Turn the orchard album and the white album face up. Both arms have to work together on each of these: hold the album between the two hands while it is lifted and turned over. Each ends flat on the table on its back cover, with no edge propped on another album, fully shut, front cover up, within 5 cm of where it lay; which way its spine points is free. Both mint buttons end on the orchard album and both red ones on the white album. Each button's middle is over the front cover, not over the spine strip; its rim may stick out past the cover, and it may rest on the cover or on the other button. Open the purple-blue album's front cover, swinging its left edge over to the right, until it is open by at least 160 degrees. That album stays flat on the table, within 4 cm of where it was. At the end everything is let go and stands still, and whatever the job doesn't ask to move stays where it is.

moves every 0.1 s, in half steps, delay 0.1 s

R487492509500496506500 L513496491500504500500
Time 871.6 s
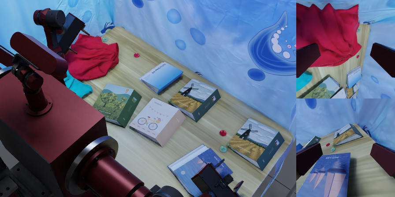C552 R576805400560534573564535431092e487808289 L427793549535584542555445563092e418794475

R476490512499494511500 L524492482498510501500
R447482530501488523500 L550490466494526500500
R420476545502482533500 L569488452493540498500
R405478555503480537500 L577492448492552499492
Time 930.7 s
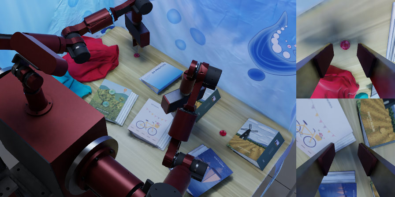C552 R538805461492599510590503543042e529784398 L488813561500600499548499412042e428754515

R627514468490534495500
R629518466489534493500
R617524468490530495500
R610532472490528495500
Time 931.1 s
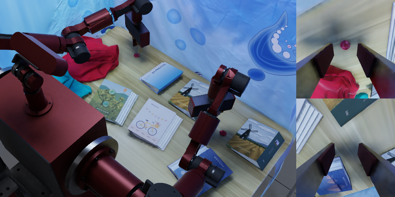C552 R561808454497600505597502522042e540782395 L488813561500600499548499412042e428754515

R580528479493522495500
R546522487497512497500
R522512495
R506502498e494498505
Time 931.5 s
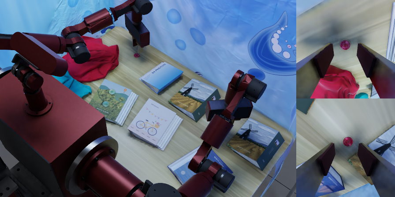C552 R577813451500600502600500509042e547781392 L488813561500600499548499412042e428754515

Re491498505
hold
hold
hold
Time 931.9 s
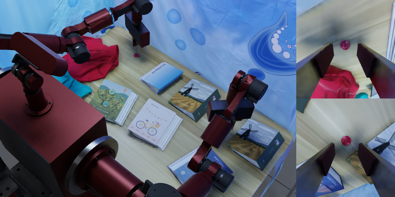C552 R577813451500600501600500509042e546782392 L488813561500600499548499412042e427755514

R500510500 L499510498502502499500
R500522503501500502500 L499520498
R500536506504500502500 L495538497
R500548506506502500500 L492548497
R498544501 L493542498
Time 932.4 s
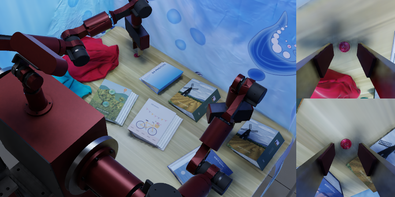C552 R577820452500600504600499508042e545784391 L488820560501600499547499412042e426758514

R497532500 L497530500
R500518500 L498518501
R500508500 L498510501
hold
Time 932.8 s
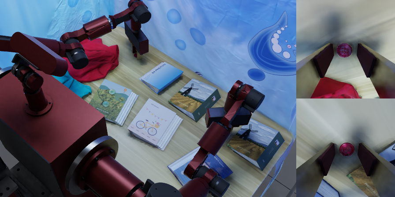C552 R577824452500600505600500508042e543786389 L488824560501600499547499412042e426760513

hold
hold
hold
R500504500501500502493 L502500499500500500493
R500504500501500502493 L500502500500500500493
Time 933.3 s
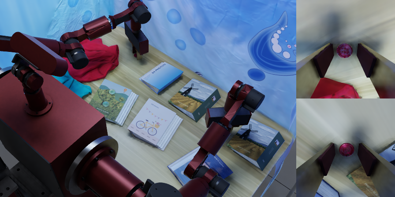C552 R577824452500600505600500508040e543786389 L488824560501600499547499412040e425760513

R499502498500500500481 L500502500500500500481
R500502500500500500482 L502500499500500500483
R502502499500500500493 L500500497500500500493
R500500500500498500493 L499500498500500500493
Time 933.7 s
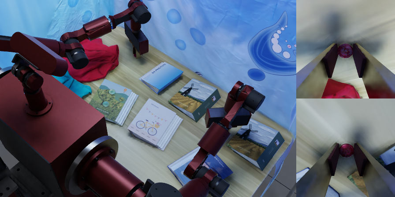C552 R576824452499600505600501508026e543787389 L487824561501600500547500412027e425760513

R500500500500498500493 L500502500500500500493
hold
hold
hold
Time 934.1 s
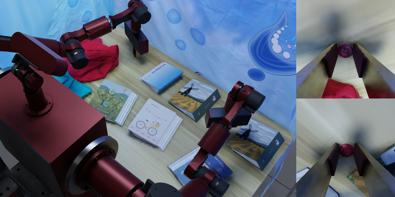C552 R576824452499600506600501508026e543787389 L488824561501600500547500412027e425760513

hold
R497490500
R493482501500502500490
R467460502499508498490
R447442503499512498504
R420440505500516500500
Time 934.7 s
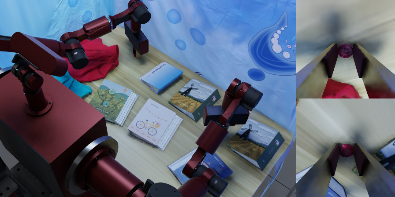C552 R570817452500600504600500503026e539786392 L488824561501600500547500412027e425760513

R395442506500522500490
R380454507500524500490
R373464508498524501504
R369476507497526500500
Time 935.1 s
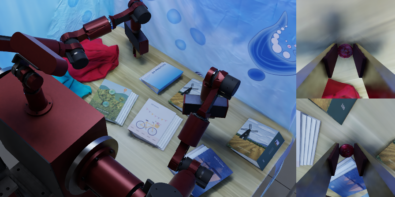C552 R550808453500600504599500486026e528785397 L488824561501600500547500412027e425760513

R372482507497526500490
R372494507498526501490
R372504507498526501504
R380516505498522501500 L500494497
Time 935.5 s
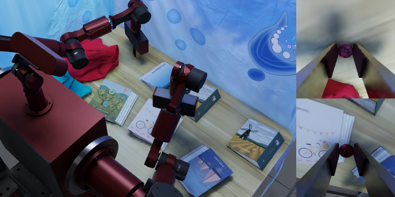C552 R519805455501600502593500463026e505786400 L488824561501600500547500412027e426760513

R397526506500520500490 L500490497500502500490
R424532504499514498490 L507470478498514501490
R450534500498508501504 L513452460497524505490
R472530501 L520444431494540508490
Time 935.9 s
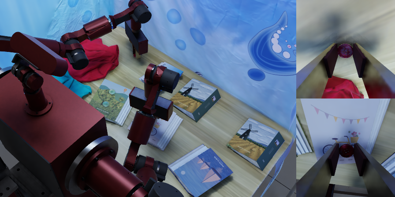C552 R503812456501600501588500453026e490787397 L488819556498600498538499408027e427760511

R484524500500502500490 L526440404491554508490
R494512500500500500515 L529452389490560506490
R499506498500500500515 L529462380491566505490
R500502500500500500506 L531472376491570502490
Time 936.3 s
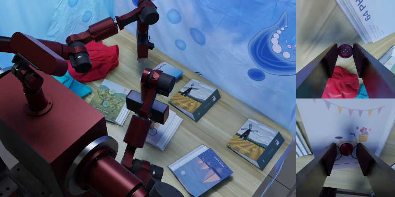C552 R500815456501600501588500452038e488788395 L493809537492600494500494400027e433758506

L531478373490570501490
R502490493506496498500 L530484372490568498490
R507482486512494495500 L530488372490568495490
R515474469527486488507 L529498370494568492490
